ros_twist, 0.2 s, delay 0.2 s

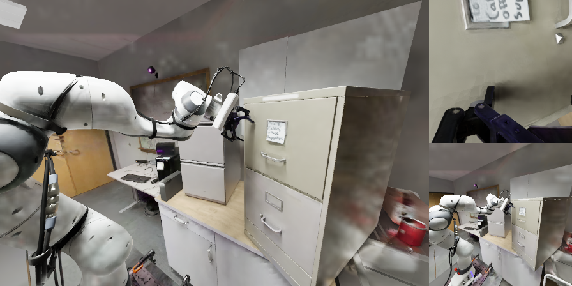R 520 -277 624, 62 -57 -54, -39 37 -84, 88. Camera -86 -498 730, 81 54 -23, 54 -84 -5

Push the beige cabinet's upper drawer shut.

twist: {linear: {x: -0.001, y: -0.001, z: -0.002}, angular: {x: 0.00, y: 0.00, z: 0.00}}
gripper: {position: 0.088}
